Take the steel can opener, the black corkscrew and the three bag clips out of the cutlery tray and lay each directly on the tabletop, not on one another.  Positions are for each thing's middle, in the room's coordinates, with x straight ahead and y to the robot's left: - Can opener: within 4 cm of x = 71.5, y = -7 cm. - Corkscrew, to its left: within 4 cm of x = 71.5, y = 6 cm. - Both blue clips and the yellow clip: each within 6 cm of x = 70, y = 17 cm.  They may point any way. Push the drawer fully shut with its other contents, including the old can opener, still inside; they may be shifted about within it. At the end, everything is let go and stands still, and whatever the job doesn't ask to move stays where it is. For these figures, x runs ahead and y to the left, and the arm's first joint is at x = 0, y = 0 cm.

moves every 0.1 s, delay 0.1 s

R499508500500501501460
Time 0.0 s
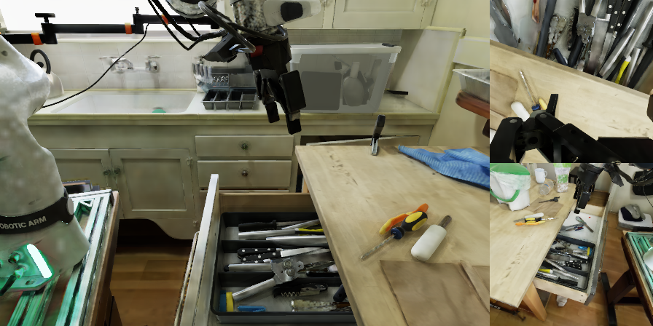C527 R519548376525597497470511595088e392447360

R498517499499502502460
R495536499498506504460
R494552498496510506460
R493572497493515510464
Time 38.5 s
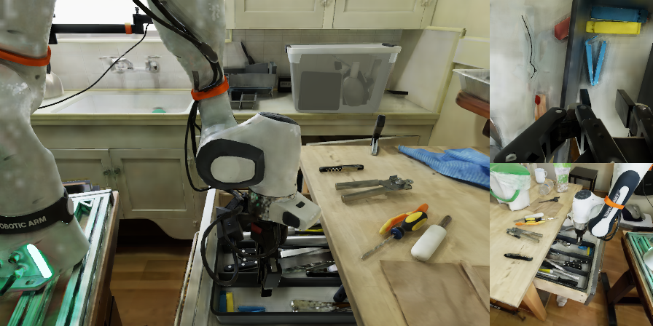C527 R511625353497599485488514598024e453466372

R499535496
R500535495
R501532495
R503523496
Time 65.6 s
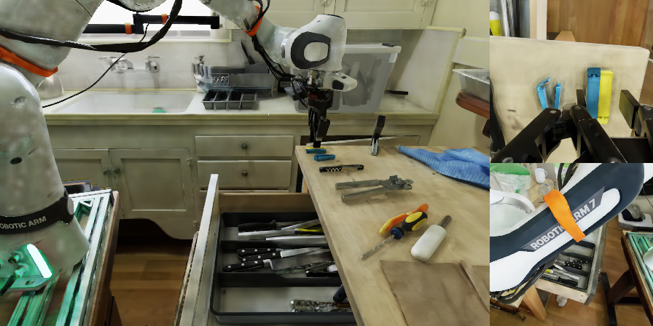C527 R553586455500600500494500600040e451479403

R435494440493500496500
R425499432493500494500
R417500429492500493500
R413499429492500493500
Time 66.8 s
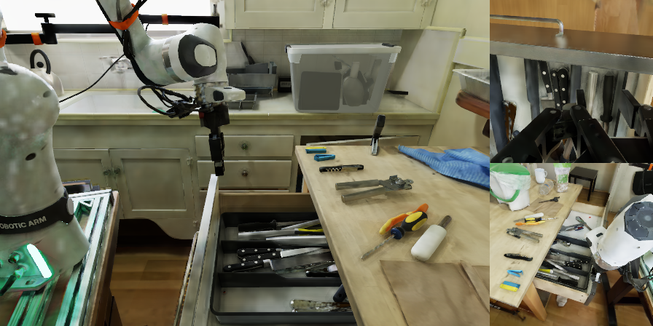C527 R477593415511596473498528596040e414448371

R459524503500500492500
R481537504501499491500
R503548505502499491500
R516556507501498491500
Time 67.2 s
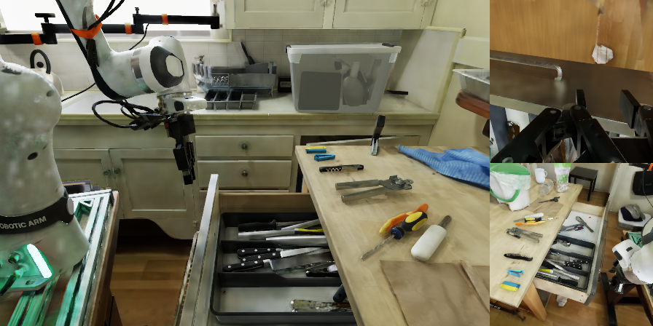C527 R464601414518594472499528596040e412448372

R522551508501499493500
R523544509500499495500
R522530510
R521518512
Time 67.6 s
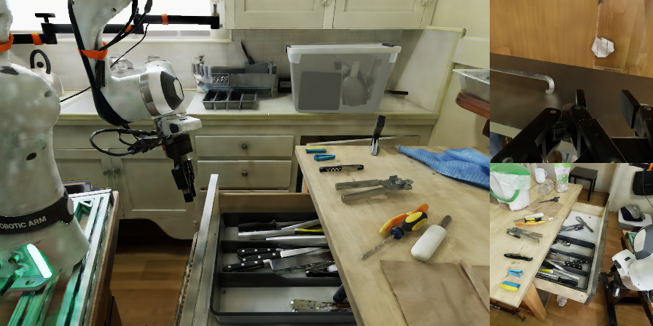C527 R465613413523593472499529596040e419451382

R519510512
R517505512
R516503511
R515503510
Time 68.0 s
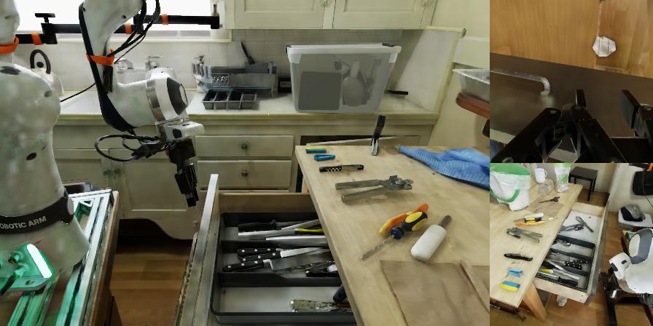C527 R467614414523593472500529596040e421453387

R513504508
R509504505
R504503502
R501502501
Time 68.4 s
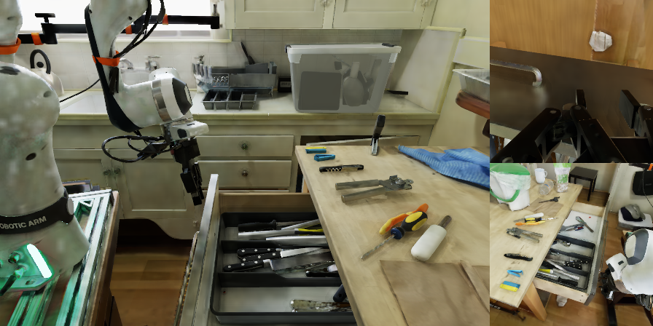C527 R470615416525593473499528596040e422454388

hold
hold
R499498500
R499498500
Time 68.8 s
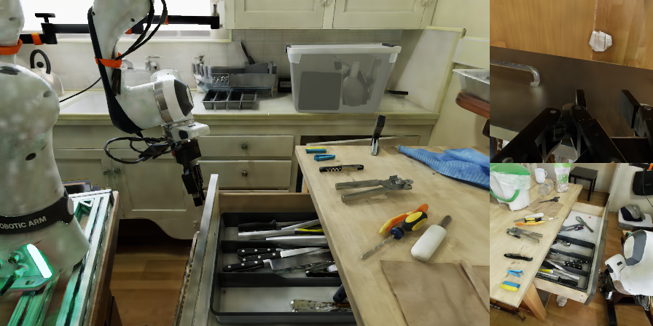C527 R470615416525593473499528596040e423454389

R499498500
R499498500
R499498500
R499498500
R499498500
R499498500
R499498500
R499498500
R499498500
R498498499
R498499499
R498499498
R502500498
R506500499
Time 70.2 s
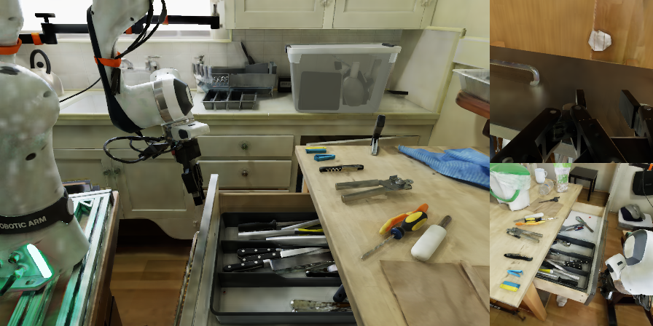C527 R470615416525593473499528596040e423454388

R511500499
R515500499
R519501500
R521501500
R524503500500499498500
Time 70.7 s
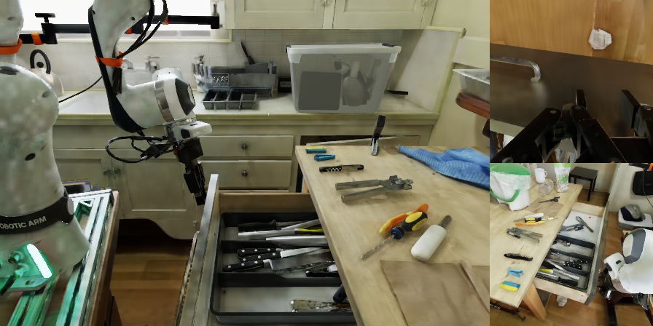C527 R473614416525593473500527596040e423454388

R527505500500498497500
R537507500499497493500
R548508500499497489500
R561512500499497487500
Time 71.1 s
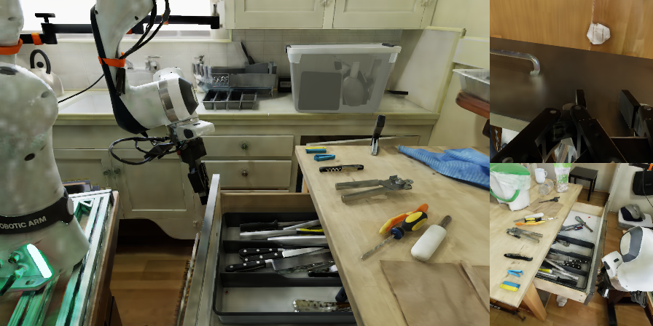C527 R477614416530592475499526597040e425455389

R571515500498497486500
R578520500497497485500
R581525501497496484500
R580532502497496485500
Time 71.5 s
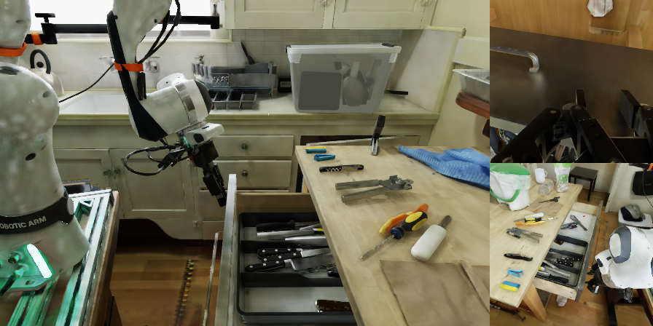C527 R492615415543587477500526597040e429459394

R577537503497496486500
R573542504498496487500
R571545505498496488500
R569547504498496489500
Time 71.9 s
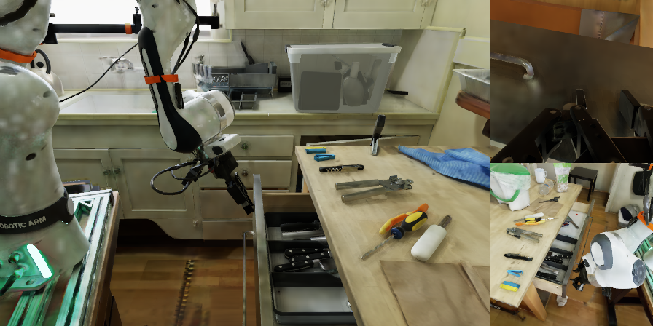C527 R509622415555581478500526597040e437468404

R570547503498496490500
R571544503498497491500
R572542504498497492500
R570536505498497493500
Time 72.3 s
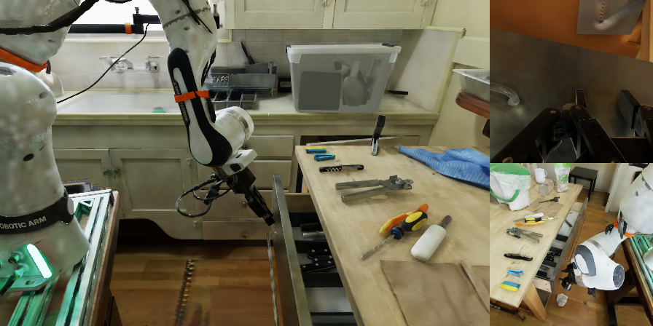C527 R524631415561576479500527596040e445479410

R568531505499497493500
R561526505499498495500e532542501
R554522505499498496500
R545518504499498498500
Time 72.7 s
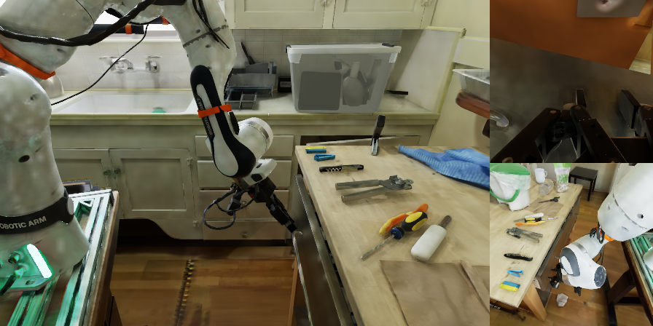C527 R539636415565573479501526596040e452488411

R538516504
R530515504
R525515504
R522515504
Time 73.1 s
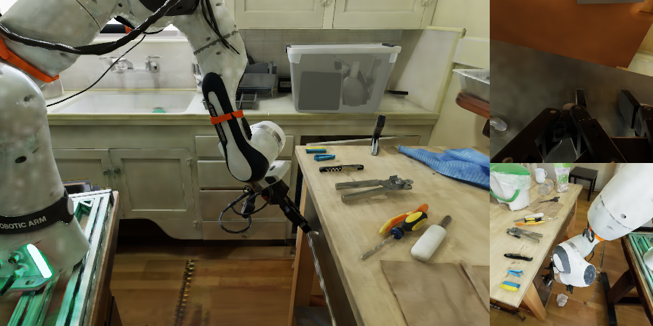C527 R547636415566572480501527596040e456492410

R521515504
R522515504
R523515503
R523514503
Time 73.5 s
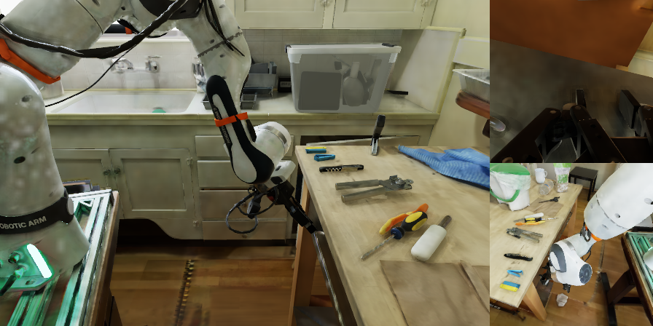C527 R551636415566572480500527596040e458493410

R523514503
R519514503
R515514503
R512514503
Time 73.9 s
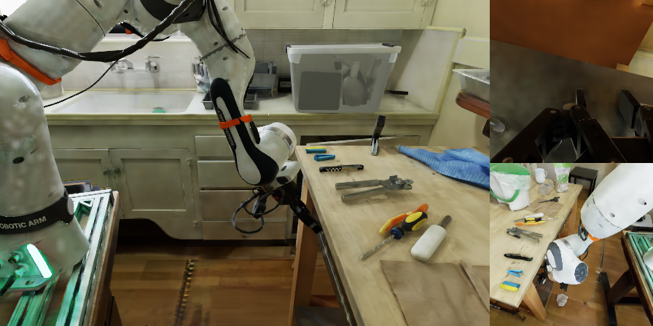C527 R553637415566573480500526596040e459495409

R512513503
R512511502
R512508502
R512504502
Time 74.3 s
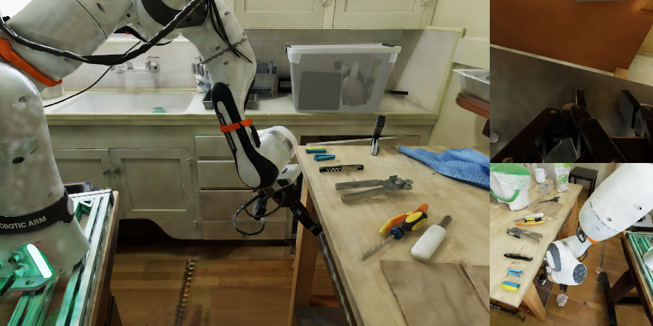C527 R553640416565574480500527596040e460497409

R512501502
R512499502
R512498501
R512498501
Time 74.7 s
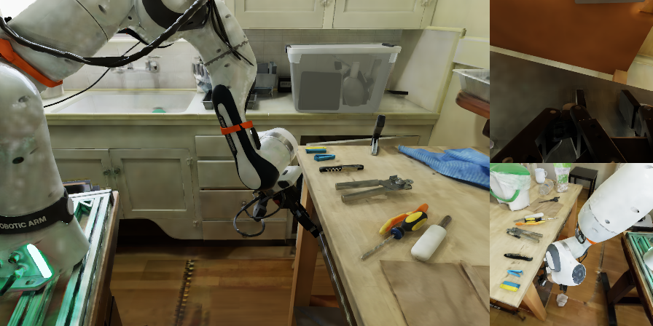C527 R553641416564574480500527596040e460498410

R505496501499499498540
R498495501499499498540
R482490501499499498540
R465486500499499498537
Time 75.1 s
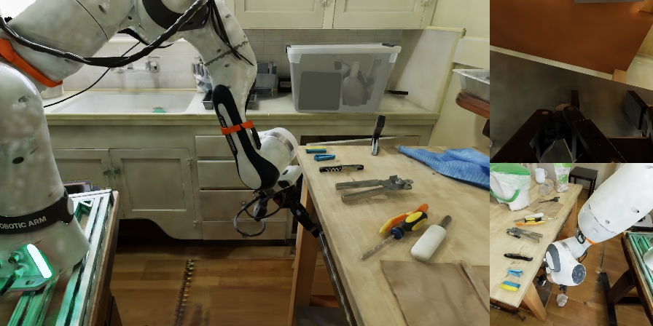C527 R554640416564574480499527596060e459497410

R447477499499501502528
R432466498499502505519
R432459497499504508511
R435456494499504510500
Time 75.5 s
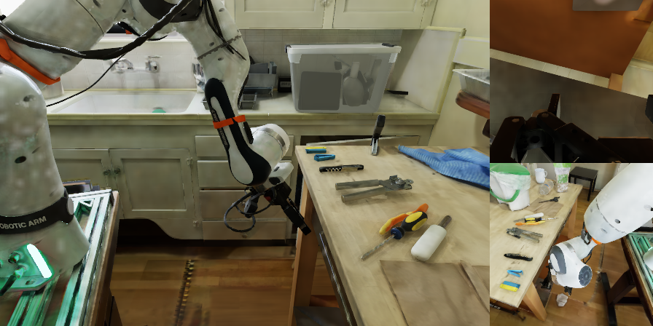C527 R543637418562576480499527596088e455491410

R445462492499503509500e472446479
R452470491499502508500e478455479
R462480490500502506500
R469488492500502505500
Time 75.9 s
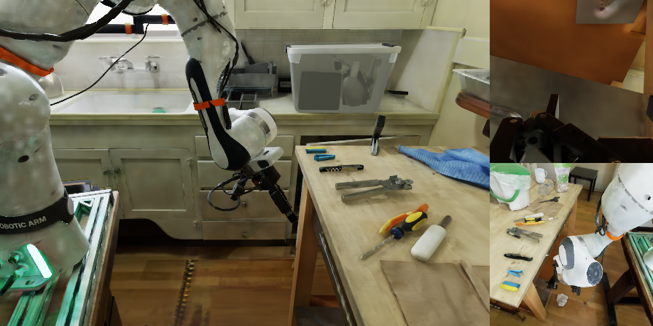C527 R535628417557579478499528596088e450482408

R474493494500501503500
R477496496
R478497497
R479497497
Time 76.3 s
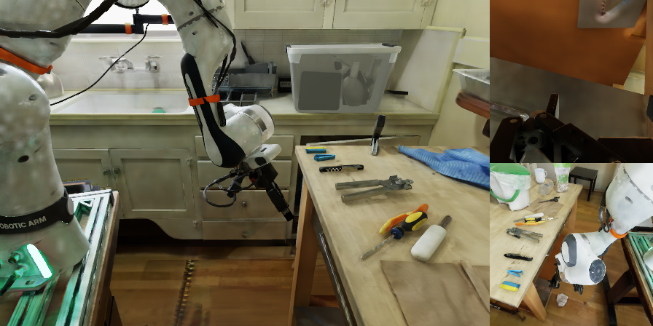C527 R533627417556580477499528596088e448479407

R482496497
R488496496
R494496496
R498498496
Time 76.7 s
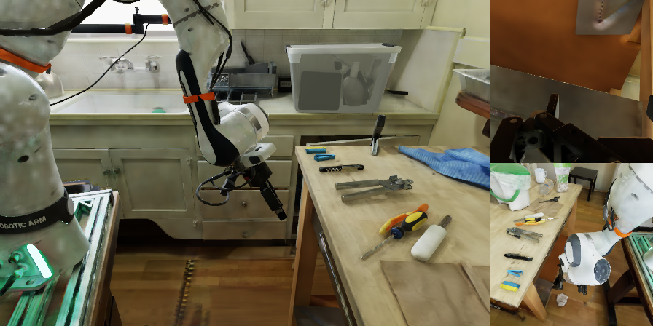C527 R528626416554581478499527596088e447477406

R501500498
R502501499
R503502500
R503502501
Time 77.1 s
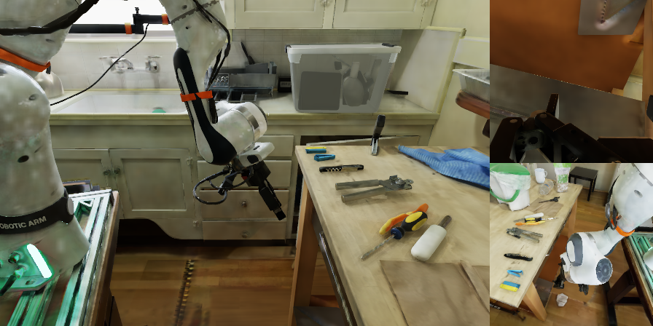C527 R528626416555581477500528596088e447476405

R502502501
R502502501
R502502501
R502502501
R502502501
R502502501
R502502501
R502502501
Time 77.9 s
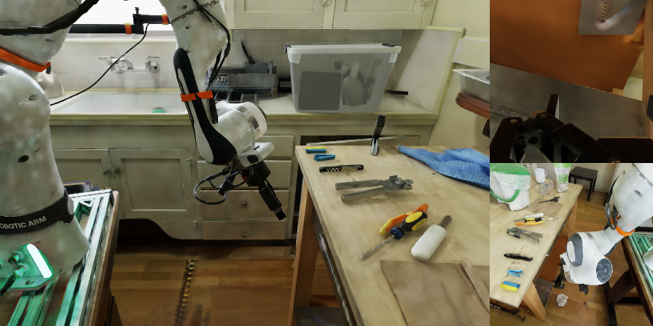C527 R528626416555580477499528596088e447476405

R502502501
R501502501
R501502501
hold
hold
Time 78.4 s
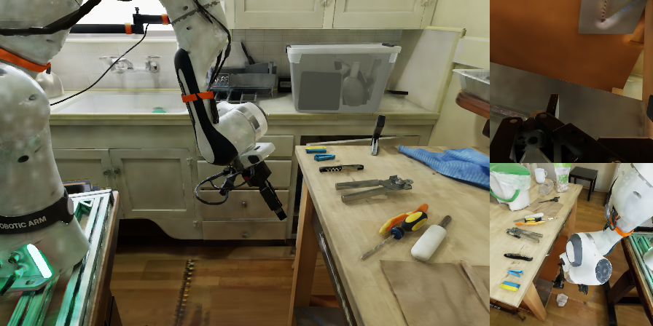C527 R529626416555580477499528596088e447476405

hold
hold
hold
hold
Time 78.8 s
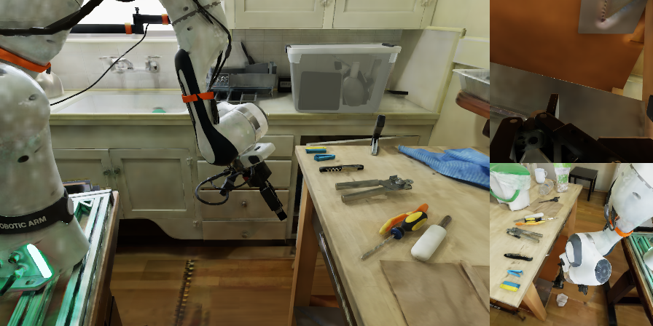C527 R529626416555580477499528596088e447477406

hold
hold
hold
hold
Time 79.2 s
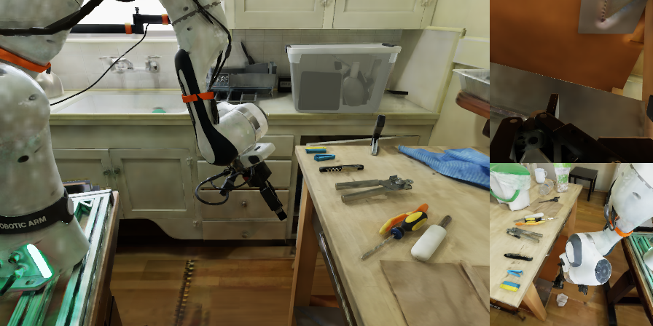C527 R529626416555580477499528596088e447477406

hold
hold
hold
hold
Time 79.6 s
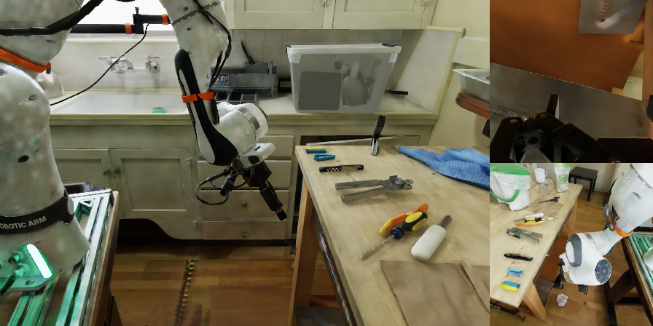C527 R529626416555580477499528596088e447477406

done
